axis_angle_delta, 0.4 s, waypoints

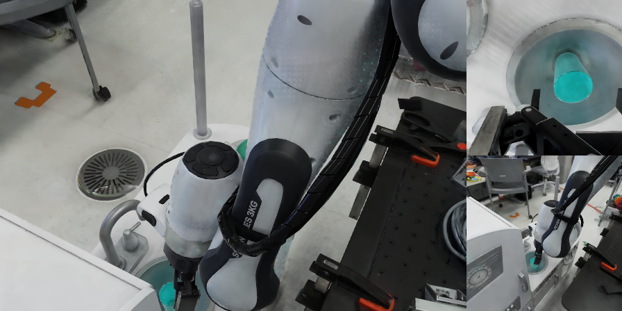R 578 173 43, 16 13 -98, -64 77 0, 79. Camera 309 438 820, 33 -56 -76, -86 -50 0

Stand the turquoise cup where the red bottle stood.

position: 1.3 0.8 -5.7; rotation: 0.03 0.26 -0.97 3.1; gripper: 7.9
